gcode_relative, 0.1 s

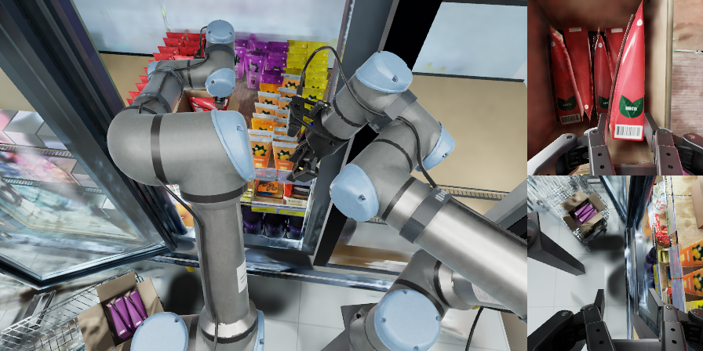R 322 -52 323, 8 43 -90, 98 -22 -1, 49. L 757 129 139, 20 11 -97, 97 -18 18, 41. Camera -102 40 928, 56 -3 -83, -8 -100 -2

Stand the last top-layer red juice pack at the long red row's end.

T1 G91 G1 X0.0 Y0.0 Z0.0 A0.0 B0.0 C0.0 S48.2
T2 G91 G1 X0.3 Y-0.1 Z-1.7 A0.0 B0.0 C0.0 S41.0
